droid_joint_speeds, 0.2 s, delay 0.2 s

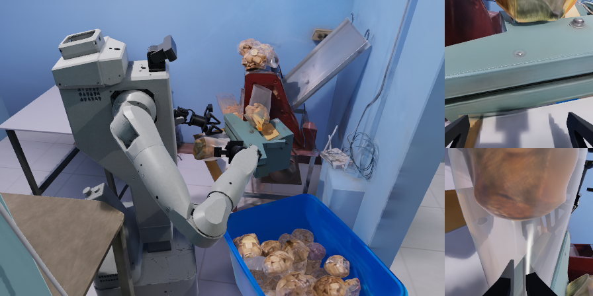R joints -49 -56 71 118 10 44 35, 365 4 90, -33 85 -42, 13 48 87, 8. L joints -41 4 6 -147 5 39 2, 364 246 71, 92 -2 -38, -3 -100 -2, 89. Camera 163 -1223 952, 12 82 -56, 99 -15 0

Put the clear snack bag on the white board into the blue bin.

[-0.22, -0.36, -0.01, 0.11, -0.38, -0.43, 0.46, 0.95, 0.00, 0.00, 0.00, 0.00, 0.00, 0.00, 0.00, 0.01]
